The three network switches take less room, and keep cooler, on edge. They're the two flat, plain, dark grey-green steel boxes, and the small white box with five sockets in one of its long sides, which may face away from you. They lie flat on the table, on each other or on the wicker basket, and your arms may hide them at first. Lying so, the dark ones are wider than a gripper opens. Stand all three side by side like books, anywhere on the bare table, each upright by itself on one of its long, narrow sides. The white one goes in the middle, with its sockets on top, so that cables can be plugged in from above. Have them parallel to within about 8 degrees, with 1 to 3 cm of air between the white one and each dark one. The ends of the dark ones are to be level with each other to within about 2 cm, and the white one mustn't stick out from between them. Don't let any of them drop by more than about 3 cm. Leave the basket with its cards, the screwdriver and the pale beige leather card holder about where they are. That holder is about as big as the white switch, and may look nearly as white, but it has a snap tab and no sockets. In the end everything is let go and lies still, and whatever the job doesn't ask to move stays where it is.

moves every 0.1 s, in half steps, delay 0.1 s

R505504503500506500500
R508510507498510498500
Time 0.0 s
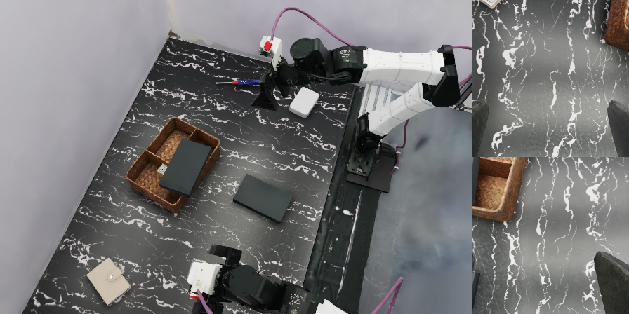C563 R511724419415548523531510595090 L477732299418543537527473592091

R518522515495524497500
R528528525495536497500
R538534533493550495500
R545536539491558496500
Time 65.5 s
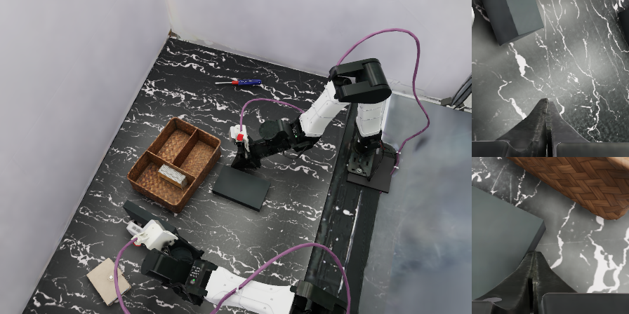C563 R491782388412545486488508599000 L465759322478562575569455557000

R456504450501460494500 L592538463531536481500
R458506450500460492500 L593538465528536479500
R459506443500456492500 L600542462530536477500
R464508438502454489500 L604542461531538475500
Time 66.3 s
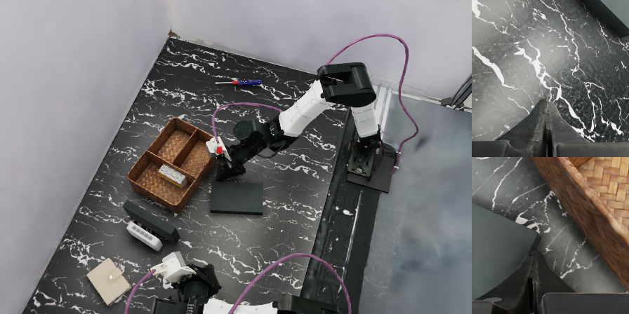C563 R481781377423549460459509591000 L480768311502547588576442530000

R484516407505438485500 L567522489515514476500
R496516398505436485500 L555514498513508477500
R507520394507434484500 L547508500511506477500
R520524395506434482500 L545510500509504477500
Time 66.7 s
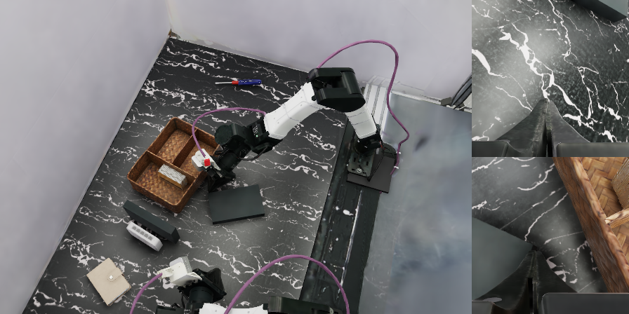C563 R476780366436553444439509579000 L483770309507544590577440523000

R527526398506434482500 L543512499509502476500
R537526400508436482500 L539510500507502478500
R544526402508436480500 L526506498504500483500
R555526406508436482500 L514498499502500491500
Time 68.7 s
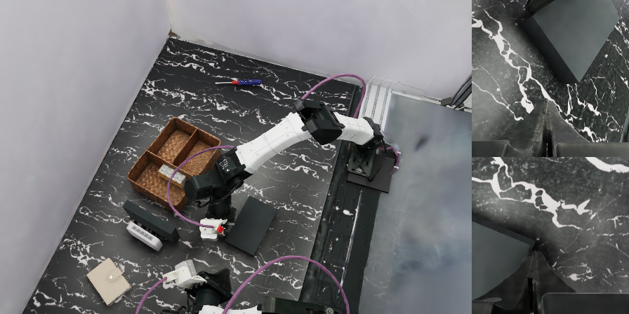C563 R489782331499569428401509509000 L489771309513539591570431519000

R527516484497490486500
R525516484497492486500
R525514484497492486500
R525514484495492487500
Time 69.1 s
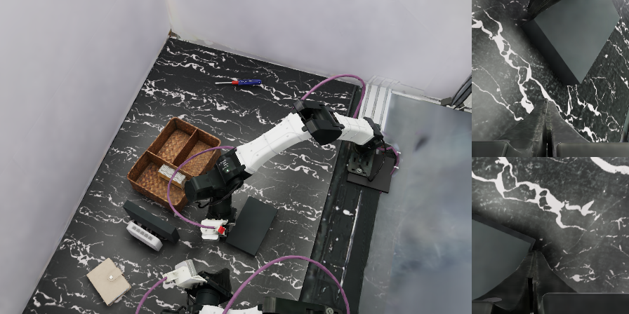C563 R489782331501569428401509508000 L489771309513539591570431519000

R523514485495492489500
R518510490498496490500
R509502494499498494500
R500494498
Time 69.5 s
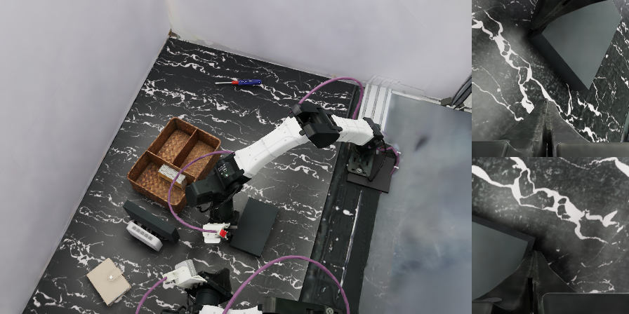C563 R493785329507568427401516505000 L489771309513539591570432519000

R494492501
R494494501
R494496501
R494496501
R494496501
R494496501
R494496501
R494496501
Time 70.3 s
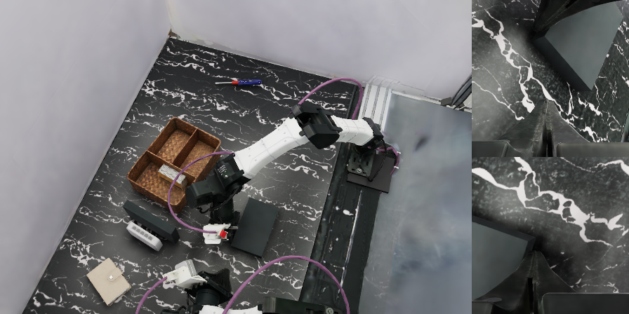C563 R493784328508568427401516504000 L489771309513539591570432519000

R494496501
R494496501
R496496501
R496496501
R496496501
R498496500
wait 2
R496494501
R493490504
R488476511
R490464519
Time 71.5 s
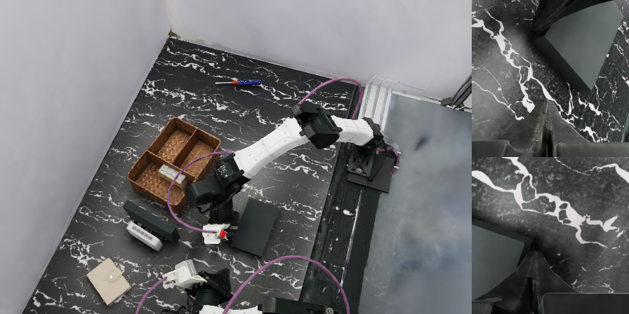C563 R492782328506567426401514504000 L489771309513539591570432519000

R504460536498504492500
R518462553495510487500
R536470570489518478500 L505506513
R552468579483526471500 L510510526500496500500
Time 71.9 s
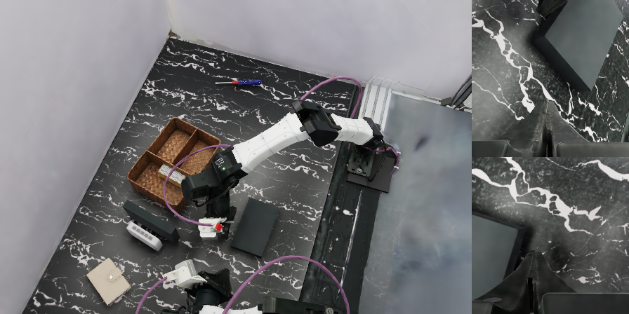C563 R492779333506566425402518508000 L489771309513539591570432520000

R556472578479532468500 L519518547500492500500
R551478575474534467500 L521518567501490504500
R550488571472536467500 L508514564501490506500
R550492569472536465500 L491508553502488508500
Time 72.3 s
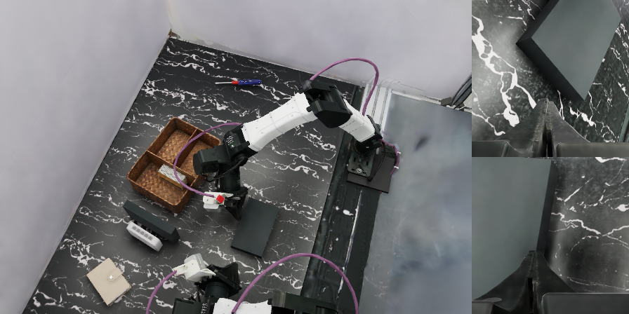C563 R499776345503559419408533520000 L496775315513540591568429521000

R550492569472536467500 L474500532504488509500
R544488562473534469500 L476498520502492508500
R535486546477526478500 L478494511502496508500
R529486537480522482500 L483494508502498508500
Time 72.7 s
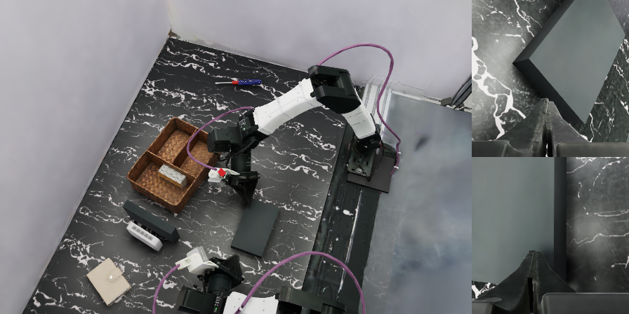C563 R506776358495549413421552533000 L495776320508539592567430524000

R527488529482518483500 L487494507501500506500
R529492528484516483500 L489494506501500506500
R526494527486514485500 L491496506
R523496522489512488500 L493496504
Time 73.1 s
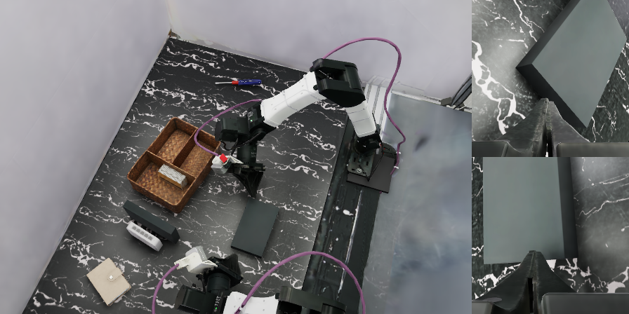C563 R509775363490543410428559536000 L494776320507539592568431524000

R522496518492508490500 L495496503
R522498516492508490500 L494496501
R520498516492508490500 L496498501
R524500517492508490500 L496498501
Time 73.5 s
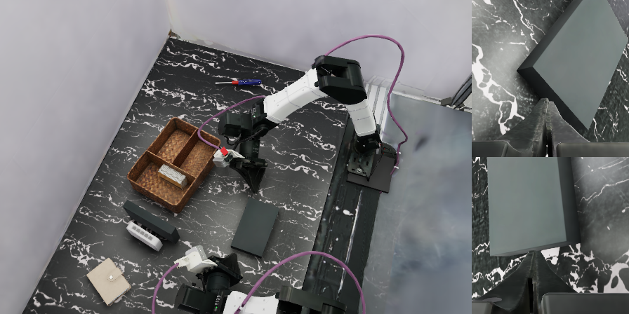C563 R510775365488541409432563537000 L494776321507539592569431524000

R521500514494506489500
R519498510494504493500
R516498507496504493500
R517498504497502495500
